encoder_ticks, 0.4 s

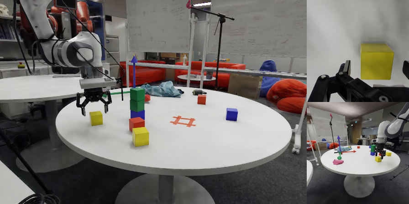R joints 11 19 -1 -134 2 154 -54, 511 85 42, 1 0 -100, -88 47 -1, 89. Camera 26 -580 333, 78 56 -28, 59 -81 1
2172,2269,2034,523,2068,3805,1432,89

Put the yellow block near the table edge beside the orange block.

2171,2301,2036,535,2069,3820,1427,36
